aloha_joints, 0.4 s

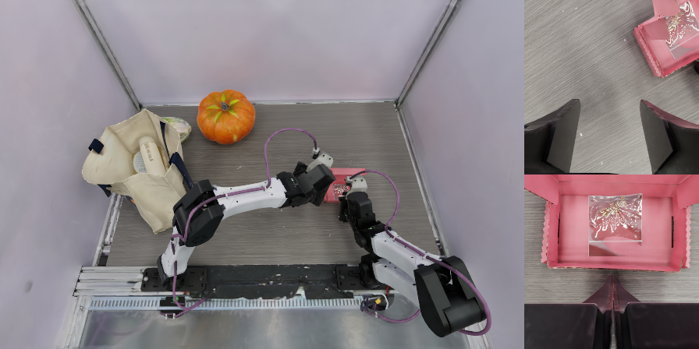R joints 18 56 6 11 14 10, 244 -263 19, 80 1 -60, 2 -100 1, 0. L joints -64 118 92 -26 -26 -25, 272 -128 101, 63 -31 -71, -49 -87 -5, 65. Camera -168 12 962, 50 1 -87, -1 -100 -2
[-1.121, 2.055, 1.604, -0.457, -0.456, -0.432, 0.74, 0.313, 0.973, 0.113, 0.194, 0.237, 0.177, 0.00]

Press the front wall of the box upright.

[-1.121, 2.055, 1.604, -0.457, -0.457, -0.432, 0.74, 0.314, 0.978, 0.115, 0.208, 0.242, 0.183, 0.00]
